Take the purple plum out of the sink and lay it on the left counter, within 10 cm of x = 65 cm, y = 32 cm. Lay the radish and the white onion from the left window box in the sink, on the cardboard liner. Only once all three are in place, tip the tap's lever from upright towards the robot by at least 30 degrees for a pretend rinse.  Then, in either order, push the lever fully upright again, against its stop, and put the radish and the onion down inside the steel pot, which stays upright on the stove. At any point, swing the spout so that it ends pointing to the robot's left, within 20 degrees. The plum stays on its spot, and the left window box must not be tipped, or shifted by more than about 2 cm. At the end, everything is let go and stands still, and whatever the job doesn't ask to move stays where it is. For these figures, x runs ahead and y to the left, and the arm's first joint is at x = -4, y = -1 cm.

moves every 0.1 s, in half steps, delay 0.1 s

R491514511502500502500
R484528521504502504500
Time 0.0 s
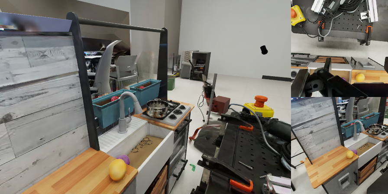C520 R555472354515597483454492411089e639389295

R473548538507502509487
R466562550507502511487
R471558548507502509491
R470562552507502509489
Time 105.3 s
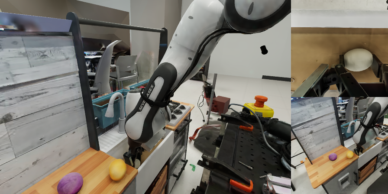C520 R492629386496600502449500414048e560478340

R504418500
R515392521500494500490
R525374540500490500490
R542366561500482500490
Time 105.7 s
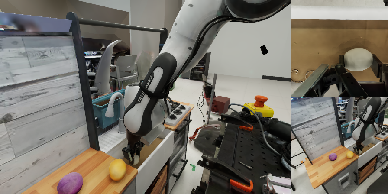C520 R491621387496600502449500414048e560472341

R557364576498478500490
R564364585498476500490
R564366583498474502490
R559370578498474502490
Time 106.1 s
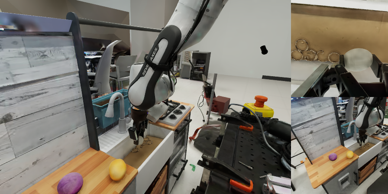C520 R498602402496600503457501410048e565456346

R555376574498472502490
R549388566498474502490
R544400559498476504490
R537420547498480504490
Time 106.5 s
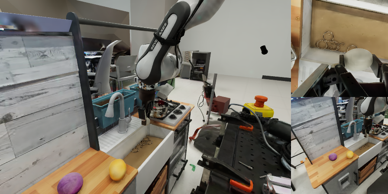C520 R504588413496600503466501406048e571446351

R529436538498482504490
R522450530498484502490
R516458525498486502490
R520458535500486504490
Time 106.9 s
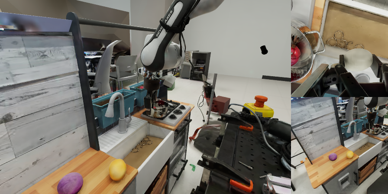C520 R509579420495600502472500404048e576441354

R523454550500484504490
R531454568500482504490
R536456583500480504490
R532462583500480504490
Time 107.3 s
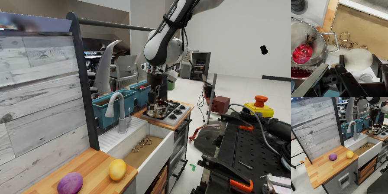C520 R514575428495600501478500402048e580440356

R532472586500480506490
R526482584500480506490
R522490582500480506490
R509498565502484506490
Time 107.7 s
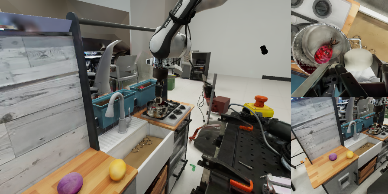C520 R520571437495600500484499401048e584440360

R504504560502486506490
R500508552502488504490
R500506550502488504490
R499504548502488504490
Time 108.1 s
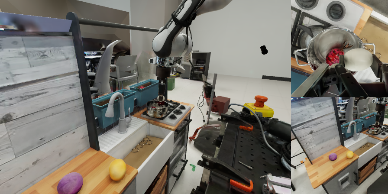C520 R524572444494600500489499401048e586443363

R499502546502490506490
R495502538502492506490
R496502534502492506490
R494502532502492504490
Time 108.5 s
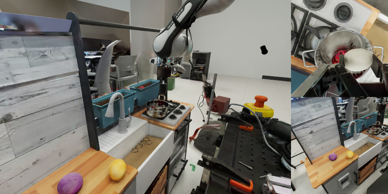C520 R525572448494600500491499400048e587446365

R496500532502492504490
R496500534502492504490
R496500532502492504490
R494500528502492504490
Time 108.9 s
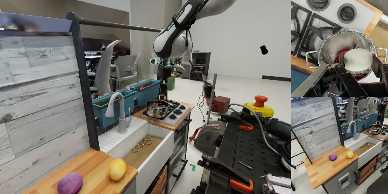C520 R526573450494600500492499400048e588448365

R492500524502492506490
R491498519502494506490
R491498517502494506490
R491496517502494504490
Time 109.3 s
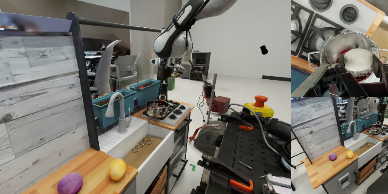C520 R526573451494600500493499400048e588449366

R491498515502496504490
R493500512
R496502506
hold
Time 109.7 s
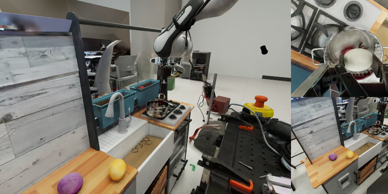C520 R525573453492600500495500400048e589450367

hold
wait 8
R502510498
R504520496
R504540496500504498490
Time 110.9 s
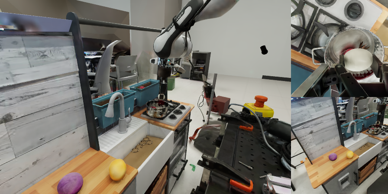C520 R525573453492600500495500400048e588451367

R506558496
R504568500502506498490
R500566506504506500490
R497556514506506500490
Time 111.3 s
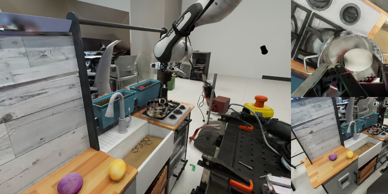C520 R527581450494600497495497400048e588455368

R495546518506506502490
R493536520508506503490
R493530520508506503490
R493526518508504503490
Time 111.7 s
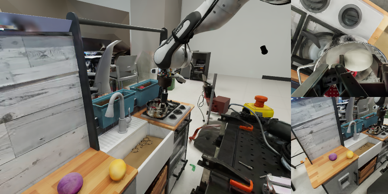C520 R527587450494600497494497400048e588459368

R493524518508504501490
R493524518508504501490
R493526518508504501490
R493524516508504501490
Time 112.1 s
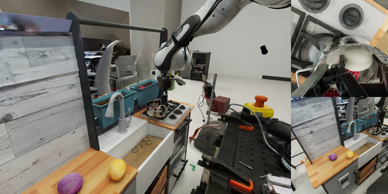C520 R527589451493600497494497400048e588462368

R493520516508504501490
R493514516508504501490
R493508516508504501490
R493506516508504501490
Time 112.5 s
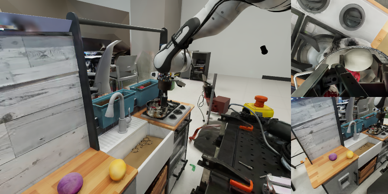C520 R527591451493600497494497400048e587463369

R493506514508504501490
R495508512506504500490
R498506506
R498504504
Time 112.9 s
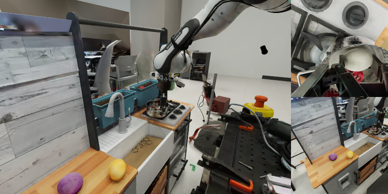C520 R526591452493600500492499400048e587464368

hold
hold
hold
hold
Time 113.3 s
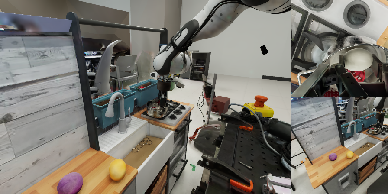C520 R526591453493600501492500400048e587464368

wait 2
R502500498500500500514
R502500498500500500506
R502500498500500500506
hold
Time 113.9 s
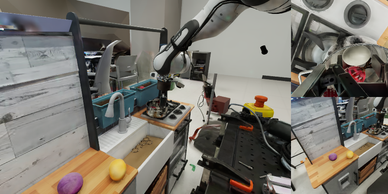C520 R526591453493600501492500400054e587464368

hold
hold
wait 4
R500482498
R500462498
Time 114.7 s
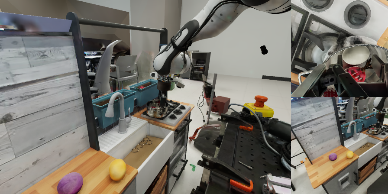C520 R526592453493600501492500400054e587464368

R500432498
R502406494
R525384486498504500508
R546372475496508500508
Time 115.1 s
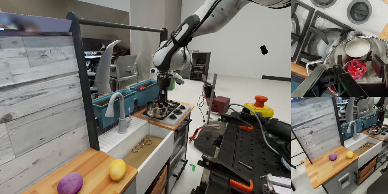C520 R525583455492600503492502400056e588457367

R581372462494514502518
R606374453494518502512
R612386446496520504519
R608396444496518504510
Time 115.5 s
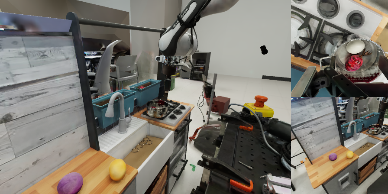C520 R536566454492600504484503401075e593441365

R586416442496516504514
R566430447496512504505
R539454455496508504500
R519470465498504504500
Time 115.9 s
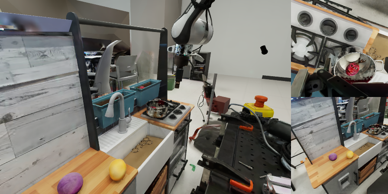C520 R546557451492600504478502402089e598428361

R506484474
R499490482
R497490486
R497488488
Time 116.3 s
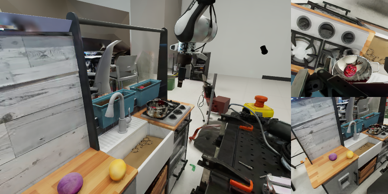C520 R548556448492600504477502403089e600424360

R497488490
R497490492
R496494494
R498498496
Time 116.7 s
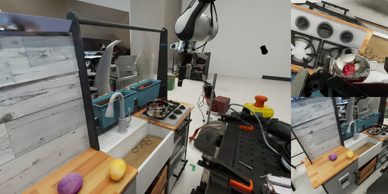C520 R548554447491599503476501403089e600423359

hold
hold
R500502504
R500502504
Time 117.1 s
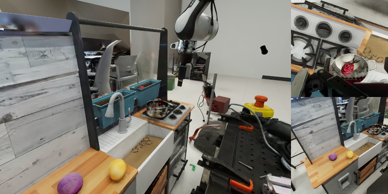C520 R548554446490599503476501403089e600423359

R500502504
hold
hold
hold
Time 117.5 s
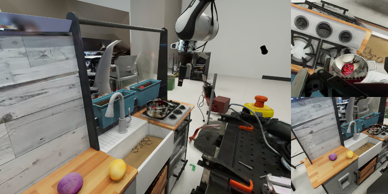C520 R548554446490599503477501403089e600423359

hold
hold
hold
hold
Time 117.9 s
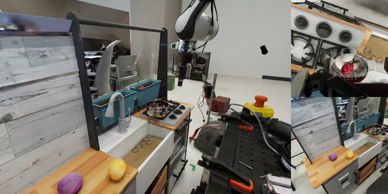C520 R548554446490599503477501403089e600423359

hold
hold
hold
hold
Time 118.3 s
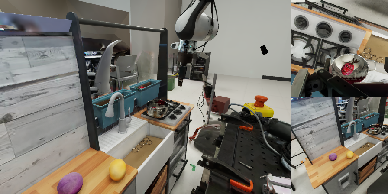C520 R548554446490599503477501403089e600423359

hold
hold
hold
hold
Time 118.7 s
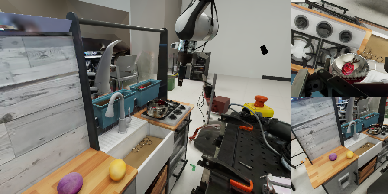C520 R548554447490599503477501403089e600423359

done
